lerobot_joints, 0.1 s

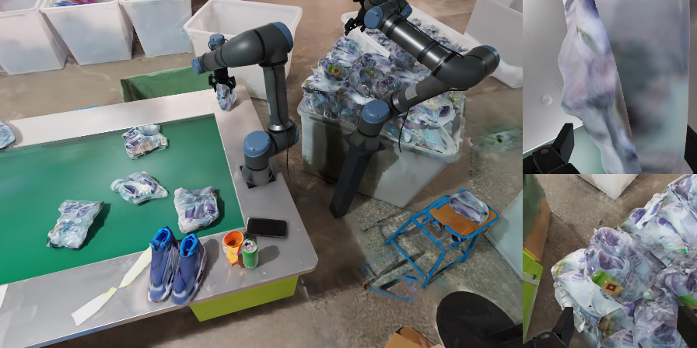R joints -71 -54 -113 -76 81 15, 375 -360 418, 47 0 -88, 2 -100 1, 87. L joints -76 -104 -108 -59 90 45, 548 305 116, -1 0 -100, -54 -84 1, 87. Camera -853 612 1112, 59 -23 -77, -36 -93 0
{"right_j1.pos": -71.4, "right_j2.pos": -54.2, "right_j3.pos": -112.7, "right_j4.pos": -76.3, "right_j5.pos": 81.5, "right_j6.pos": 14.6, "right_grip.pos": 99, "left_j1.pos": -76.1, "left_j2.pos": -103.7, "left_j3.pos": -107.8, "left_j4.pos": -58.6, "left_j5.pos": 90.0, "left_j6.pos": 45.4, "left_grip.pos": 99}

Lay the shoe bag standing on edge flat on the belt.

{"right_j1.pos": -71.4, "right_j2.pos": -54.2, "right_j3.pos": -112.7, "right_j4.pos": -76.3, "right_j5.pos": 81.5, "right_j6.pos": 14.6, "right_grip.pos": 100, "left_j1.pos": -76.8, "left_j2.pos": -105.6, "left_j3.pos": -106.7, "left_j4.pos": -57.9, "left_j5.pos": 90.0, "left_j6.pos": 44.8, "left_grip.pos": 100}
